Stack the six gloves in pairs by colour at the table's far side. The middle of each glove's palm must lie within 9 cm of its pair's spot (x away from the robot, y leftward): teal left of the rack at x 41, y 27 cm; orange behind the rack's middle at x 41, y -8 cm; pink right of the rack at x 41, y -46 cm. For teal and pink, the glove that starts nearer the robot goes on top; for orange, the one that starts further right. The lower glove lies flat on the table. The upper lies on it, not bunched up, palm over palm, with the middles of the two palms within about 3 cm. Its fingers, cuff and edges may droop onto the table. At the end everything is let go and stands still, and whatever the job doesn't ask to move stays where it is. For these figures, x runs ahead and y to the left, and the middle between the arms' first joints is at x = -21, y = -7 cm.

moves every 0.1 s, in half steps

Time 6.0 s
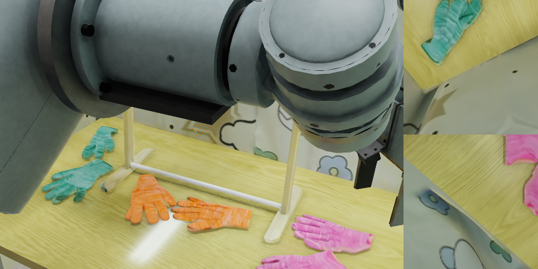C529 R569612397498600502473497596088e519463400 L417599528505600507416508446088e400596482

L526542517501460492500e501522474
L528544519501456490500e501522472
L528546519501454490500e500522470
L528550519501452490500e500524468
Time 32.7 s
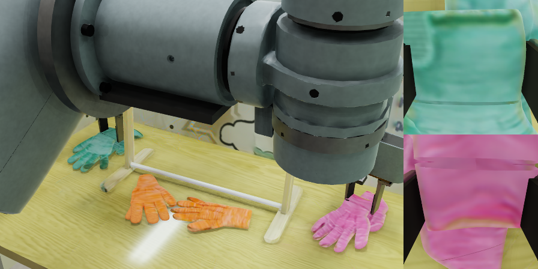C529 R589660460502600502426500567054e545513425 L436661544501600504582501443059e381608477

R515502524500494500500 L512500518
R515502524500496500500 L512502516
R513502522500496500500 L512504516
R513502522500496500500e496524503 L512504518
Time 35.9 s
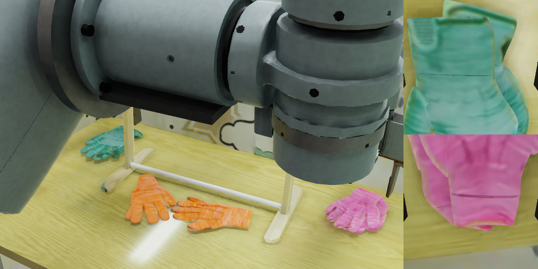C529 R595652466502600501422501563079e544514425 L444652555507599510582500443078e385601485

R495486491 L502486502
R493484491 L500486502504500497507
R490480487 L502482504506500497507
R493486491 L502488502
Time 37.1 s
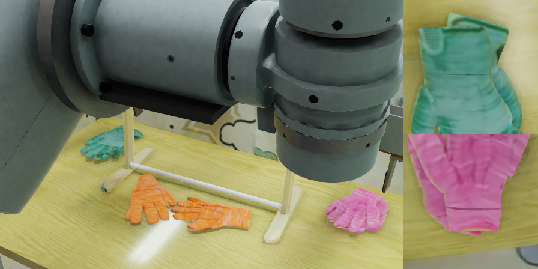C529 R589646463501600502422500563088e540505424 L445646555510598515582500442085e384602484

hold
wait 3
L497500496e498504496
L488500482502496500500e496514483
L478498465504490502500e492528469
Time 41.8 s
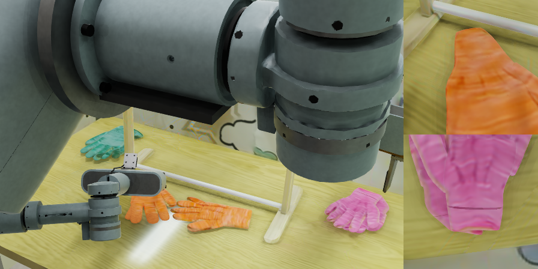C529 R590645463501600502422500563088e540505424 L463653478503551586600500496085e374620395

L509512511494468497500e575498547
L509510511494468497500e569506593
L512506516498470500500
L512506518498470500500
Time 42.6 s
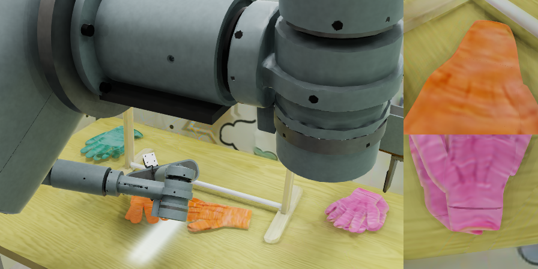C529 R590645463501600502422500563088e540505424 L465659484467557575592500540085e403615429

L502510516500494498500
L500514514
L497518510e499498526
L495516509e498498530
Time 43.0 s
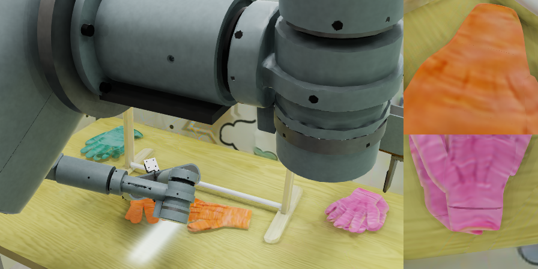C529 R590645463501600502422500563088e540505424 L464664484466558574591500541085e404613433

L497510512
L500508502
L500506500
L500506500e502496520
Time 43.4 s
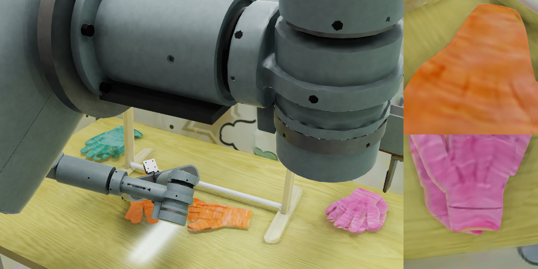C529 R590645463501600502422500563088e540505424 L464665485466558574591500541085e404613435

L500502500500500500495e502496520
L500498504502500500495
L500500502500500500491
L500500500500500500491
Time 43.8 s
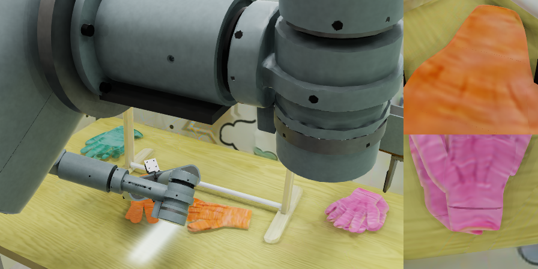C529 R590645463501600502422500563088e540505424 L465664486466557575591500541077e405613438

L500500500500500500491
L500500500500500500491
L500500500500500500491
L500500500500500500491
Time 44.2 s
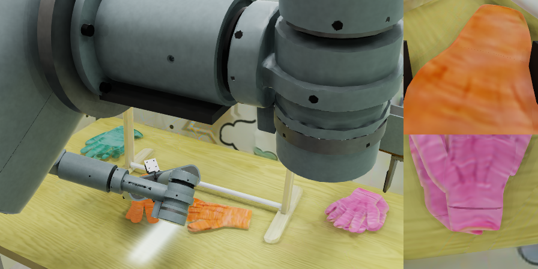C529 R590645463501600502422500563088e540505424 L465664486466557575591500541068e405613438

L500500500500500500491
L500500500500500500495
L500500500500500500495
L495498491500500500495
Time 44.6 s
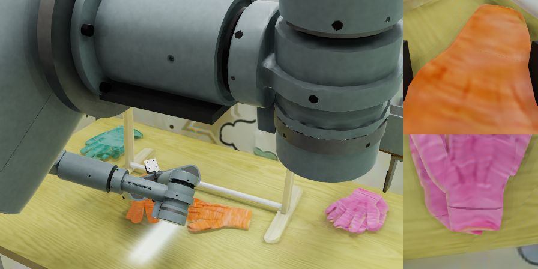C529 R590645463501600502422500563088e540505424 L465664486466557575591500541068e405613438

L492496483500500500505
L494498487
L495488491
L495478491504500502500e502496518
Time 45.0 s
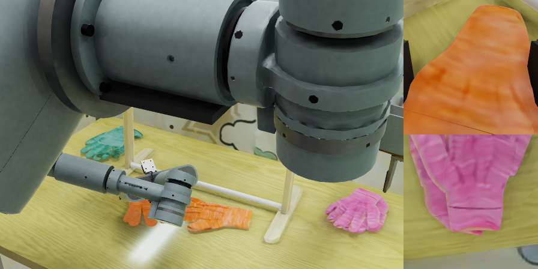C529 R590645463501600502422500563088e540505424 L463663482466557575591500542067e403613437

L499486494e505494523
L500486498504502500500
L500476502504500500500
L500478502504500502500
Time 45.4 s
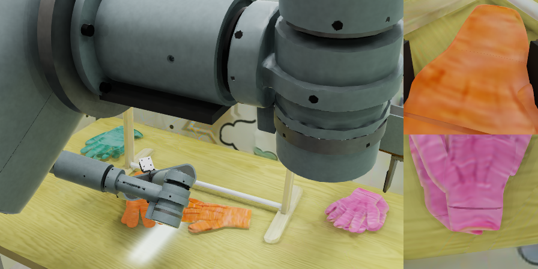C529 R590645463501600502422500563088e540505424 L462660482465555576591500541066e404613440

L502478500
L502474500504500500500
L502478500506500501500e510490519
L500492500502500502505e508492517
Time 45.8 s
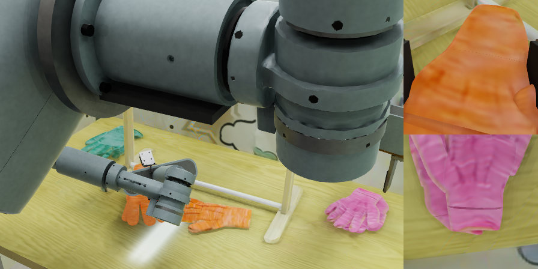C529 R590645463501600502422500563088e540505424 L462655482465552578591500541066e405611441

L502496504
hold
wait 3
L503500510502504500500
L508498521502506500500
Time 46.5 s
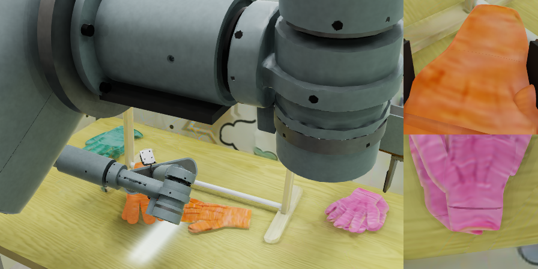C529 R590645463501600502422500563088e540505424 L462654483465552578592501540065e405611443

L509498525502508500500
L511498526502510500500
L511498526502508500500
L511498526502508500500e498492532
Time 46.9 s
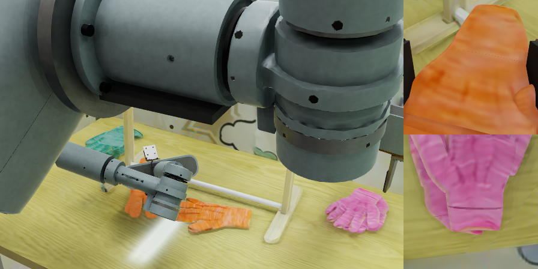C529 R590645463501600502422500563088e540505424 L465654488471551581594500534065e404611447

L513498524502512500500e496492534
L515498526504512500500
L515500524502512500500
L515498522502512500500
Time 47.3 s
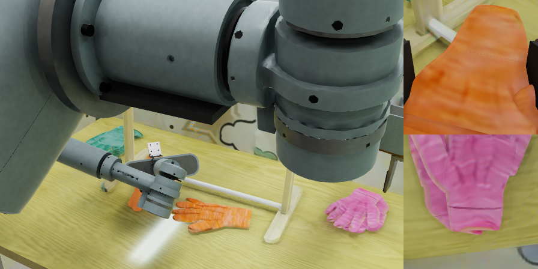C529 R590645463501600502422500563088e540505424 L468654493478550584597500525065e402610453

L517498522502512500500
L520500521500514500500
L520500521500514500500
L518500520502514500500
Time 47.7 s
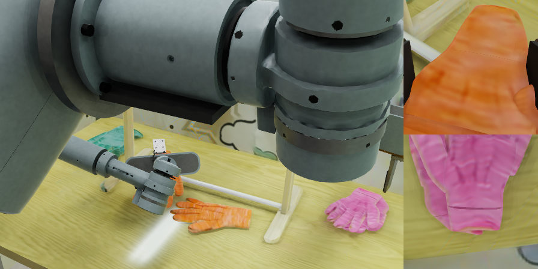C529 R590645463501600502422500563088e540505424 L472655497486550586599500516065e400610457

L520498519502514500500
L520498517500514502500e494490530
L522500517500514500500e492490531
L522498517500516500500
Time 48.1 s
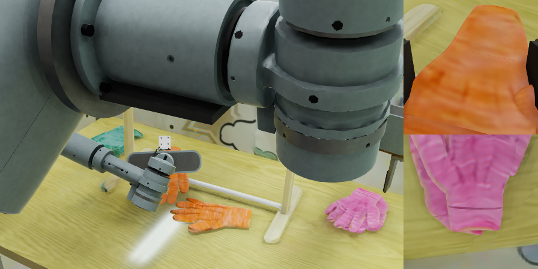C529 R590645463501600502422500563088e540505424 L478654501497549587600500503065e398608463

L522498515500516500500
L522500517500516500500
L522500515500516500500
L522498515500514500500
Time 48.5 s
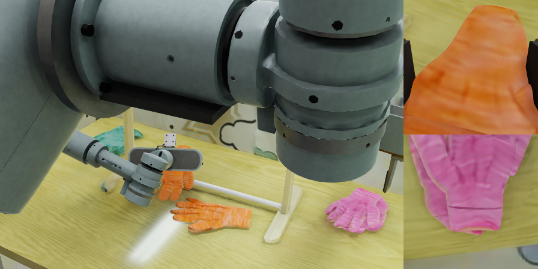C529 R590645463501600502422500563088e540505424 L483654504508549587600500491065e396607468

L525500513500514500500
L525500513502516500500
L523498513502516500500
L523498513500514500500
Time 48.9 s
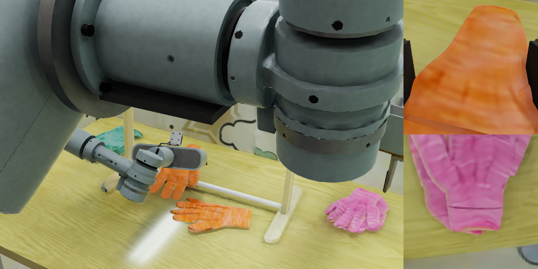C529 R590645463501600502422500563088e540505424 L488654506517549585598500481065e394606471

L523500511500514500500
L525500511500516500500
L525498513500516500500
L523498513502514500500
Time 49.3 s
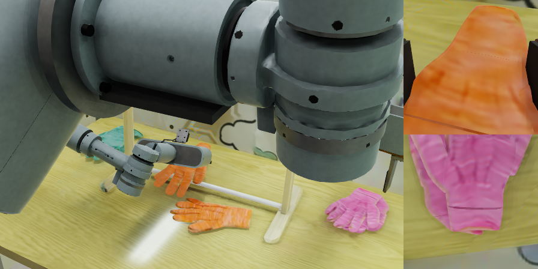C529 R590645463501600502422500563088e540505424 L494654509528549582595500468065e391604476

L523502513500512500500
L523504511498512500500
L521508511500512502500
L521512511500512502500
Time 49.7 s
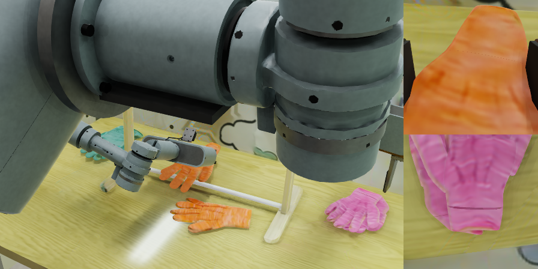C529 R590645463501600502422500563088e540505424 L499655510536549579591499459065e390602479

L521514509498510500500
L519514512498510502500
L517514512498510502500
L517514510500508500500
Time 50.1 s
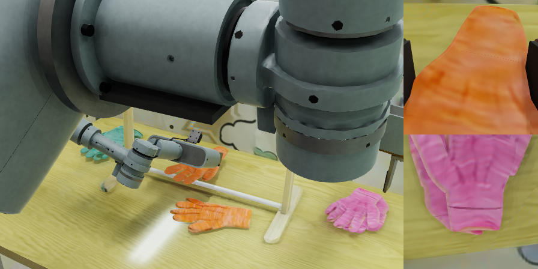C529 R590645463501600502422500563088e540505424 L504659512542551575587499451065e390600482

L519516510500508502500
L519516510498508502500
L521514513498508500500
L519514512498508502500
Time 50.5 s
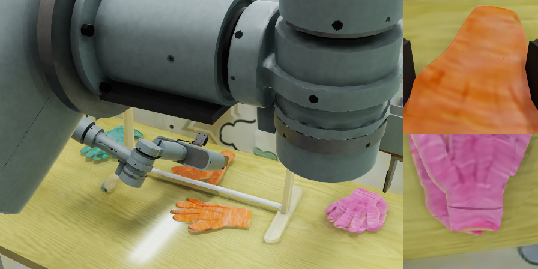C529 R590645463501600502422500563088e540505424 L508662514547553571584499446065e390599483

L518510514500508502500
L520506515500508500500e502500500
L520502515e504500497
L518500514500502500500
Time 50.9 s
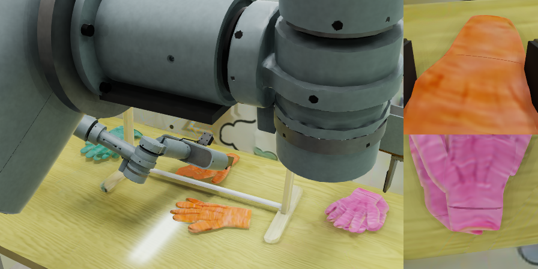C529 R590645463501600502422500563088e540505424 L512664518550553569581500441063e391598483

L518500516500502500505
L516500514
L509500507500500500517
L502500502500500500517
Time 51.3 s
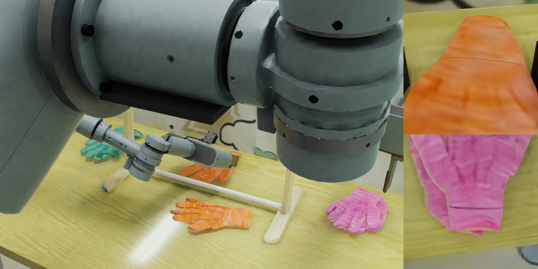C529 R590645463501600502422500563088e540505424 L514664520550553569581500441076e393598483

L500500500500500500505
hold
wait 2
L497488496
L495478491
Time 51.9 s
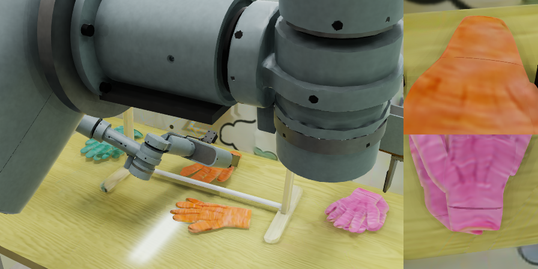C529 R590645463501600502422500563088e540505424 L514664519550553568581500441079e393597483

L497484494
L493484491502500498500
L489480489504498498500
L491486489
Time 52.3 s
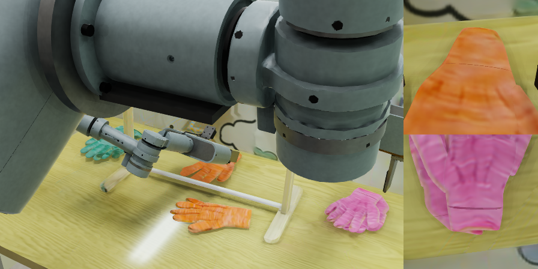C529 R590645463501600502422500563088e540505424 L513658517550552569581500442079e392597484

L492488487502498498500
L488486486504498497500
L490488487504498497500
L490488487504498497504
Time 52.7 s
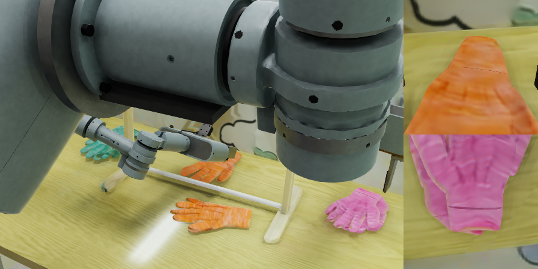C529 R590645463501600502422500563088e540505424 L512654515550548572582500443080e390598484

L488486482504498497500
L490490487
L490490487504498497500
L488484484506498497500e490514487
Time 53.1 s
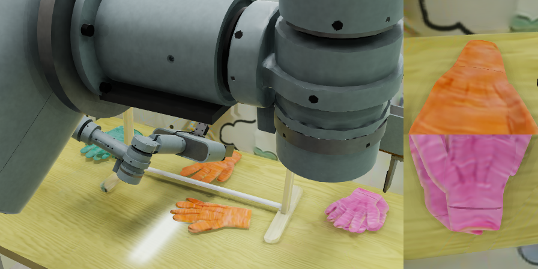C529 R590645463501600502422500563088e540505424 L509651512550544575583500444082e389600483

L490490485
L490490485502498496500
L486486484505496495500
L490490485
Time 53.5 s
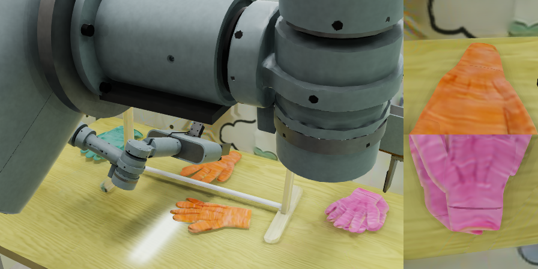C529 R590645463501600502422500563088e540505424 L507648509550541577584499446082e388602481

L490488485504498498506
L488484484506498497506
L492490485
L497496494
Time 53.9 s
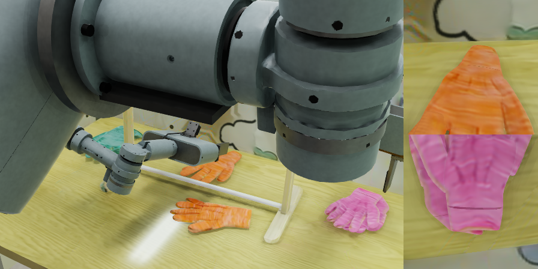C529 R590645463501600502422500563088e540505424 L505646506549538578585499447088e387603480

hold
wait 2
L500502496e500502496
L504506486498502502500e499506492
L507510473495506505500e498512486
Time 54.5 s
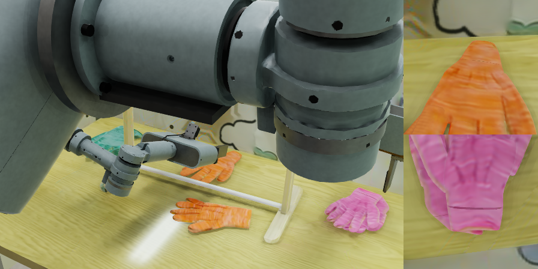C529 R590645463501600502422500563088e540505424 L504647505550539578584501446088e386604479

L511516461493508509500e497518477
L514518449491512511500e496522469
L517520440489514511500e494526463
L518522432489516511500e493528457
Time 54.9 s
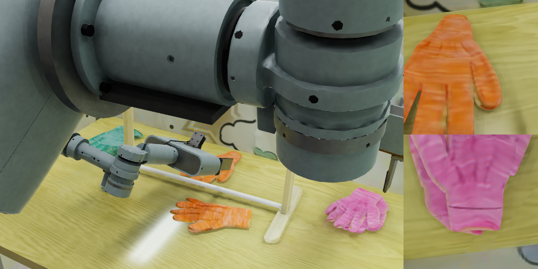C529 R590645463501600502422500563088e540505424 L508650494553548570578504438088e385609472

L521518424487518510500e492532451
L520518420485520510500e491534442
L520512418487524510500e487534438
L518508418487524508500e488532432
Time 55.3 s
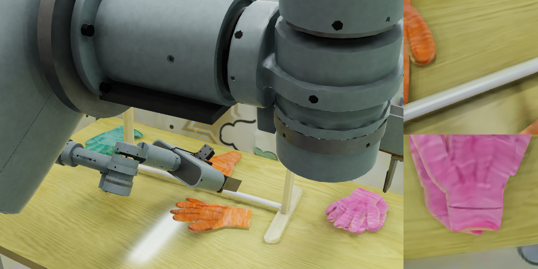C529 R590645463501600502422500563088e540505424 L512653477559558555566504425088e383616460

L518504418487524506500e487532426
L518500422487524505500e487530422
L514496431488524503500e485526422
L509494439490522501500e482524417
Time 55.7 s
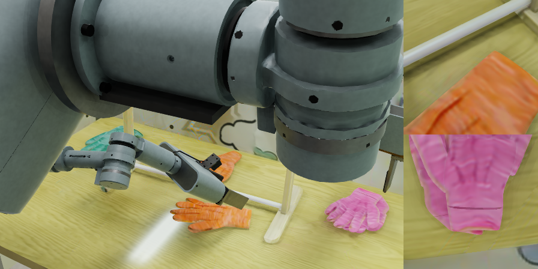C529 R590645463501600502422500563088e540505424 L516653461566564538550500413088e379621444

L506490448492520499500e482518415
L504488454492520497500e480516413
L498490466495518495500e478512413
L493494473497514494500e478506415
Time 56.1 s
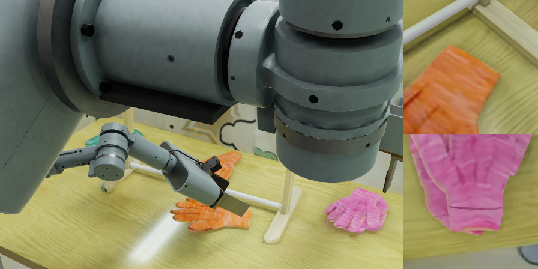C529 R590645463501600502422500563088e540505424 L517650453573564526536497407088e376624426

L490494483499512494500e480502419
L485498490501510494500e483498421
L480500498501508494500e483496423
L477504503502506496500e484492430
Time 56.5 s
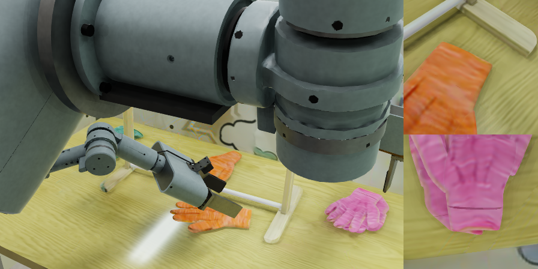C529 R590645463501600502422500563088e540505424 L513649452577560521528497404088e372624410

L475506505502502496500e486490436
L475510507504502497500e487490442
L475510507e490488448
L475510507502500500500e493490459
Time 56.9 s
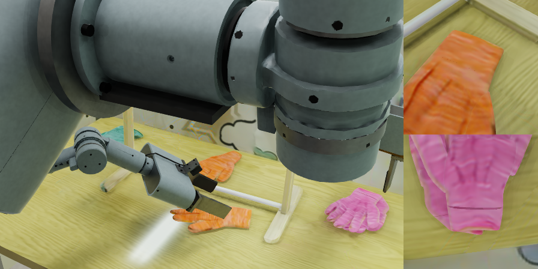C529 R590645463501600502422500563088e540505424 L508651453579558521526500404088e369622398

L481508508504500500500e494492467
L485508504e495494475
L492504501e496496485
Le497498494
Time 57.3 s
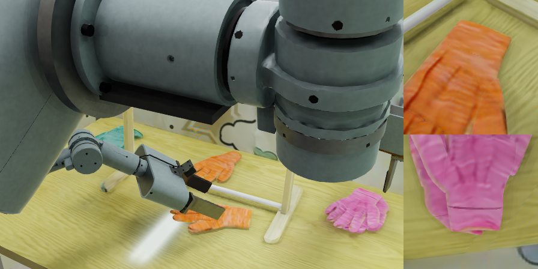C529 R590645463501600502422500563088e540505424 L506652454578558522526501404088e369621395

hold
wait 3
L510506501500508498500
L522510505500518498500
L523510507502522500500e486530619
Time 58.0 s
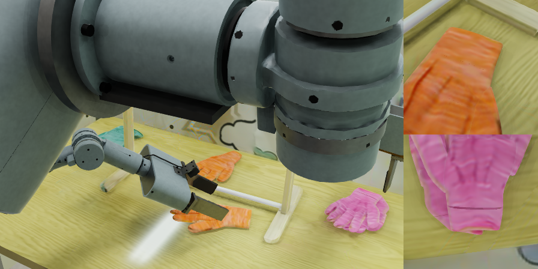C529 R590645463501600502422500563088e540505424 L508652453581557516520499402088e369622399

L525506507502520500500e486524629
L523510511504520500500
L523508511502520500500
L523510507500522500500
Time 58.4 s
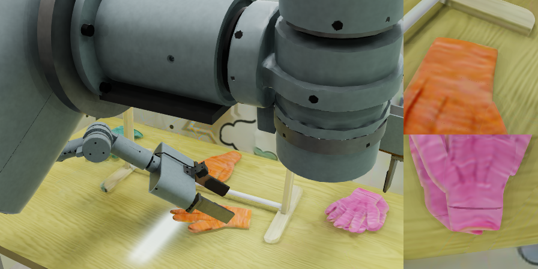C529 R590645463501600502422500563088e540505424 L514655454582557502503499400088e368626425

L523510509502522500500e508494600
L523510509502520500495e510490598
L523510509502520500495
L521512507500518502500
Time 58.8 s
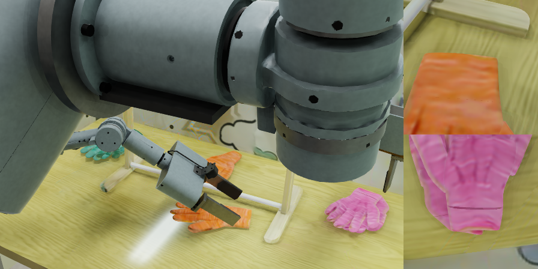C529 R590645463501600502422500563088e540505424 L519658454581557489487500401085e370624442

L519514506500514500500
L518516504502506500500
L514518504
L512518497
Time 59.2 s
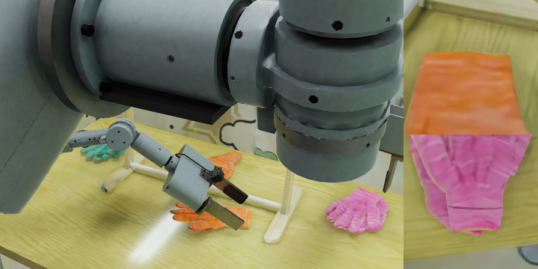C529 R590645463501600502422500563088e540505424 L522662456580558486483500401085e373622448

L512520497
L506516499e503496512
L500510500e498496516
L500506498
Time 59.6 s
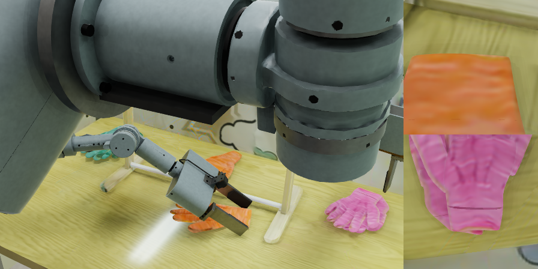C529 R590645463501600502422500563088e540505424 L524664455581557486482500402085e374622449

L500504500
L500502500500500500495
L500502500500500500495
L500502500500500500491
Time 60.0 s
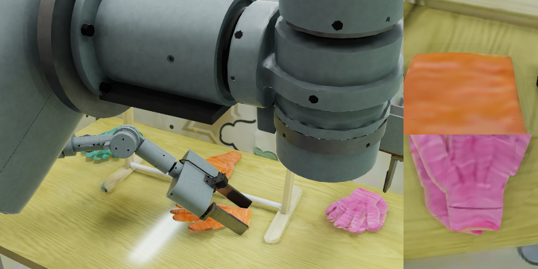C529 R590645463501600502422500563088e540505424 L524664455581557486482500402079e374622449

L500500500500500500491
L500500500500500500491
L500500500500500500491
L500500500500500500491
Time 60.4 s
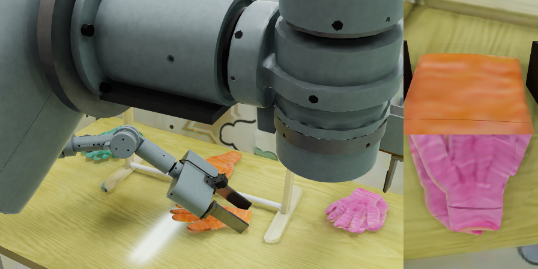C529 R590645463501600502422500563088e540505424 L524665455581557486482500402067e374622449

L500500500500500500491
L500500500500500500491
L500500500500500500495
L500500500500500500495
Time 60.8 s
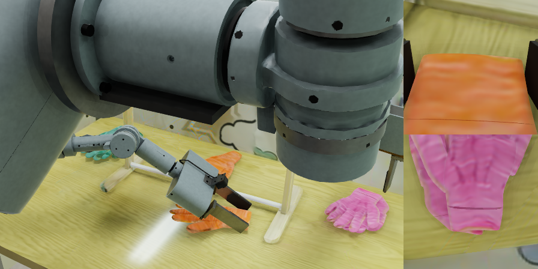C529 R590645463501600502422500563088e540505424 L524665455581557486482500402065e374622449

L500488504498500498495
L497478506498498496505
L497480506
L497478506498498496500
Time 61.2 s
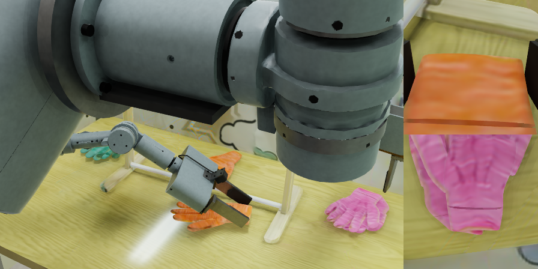C529 R590645463501600502422500563088e540505424 L524661455582556486483500401065e373622450

L499474508499496494500
L497480506
L498480504500498496500
L499474508499498494500
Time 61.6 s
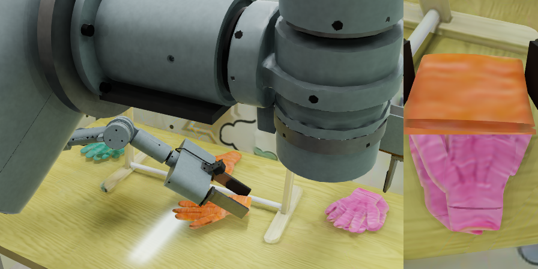C529 R590645463501600502422500563088e540505424 L523656457584553487485501401065e372622449

L497480506
L498492504
hold
hold
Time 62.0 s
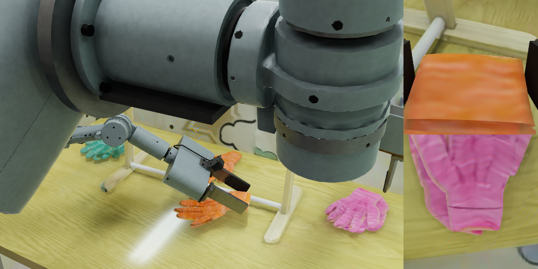C529 R590645463501600502422500563088e540505424 L523654458585551488485501401065e371622449

hold
L497498512500494500500
L493496523500490500500
L493498525500488498500
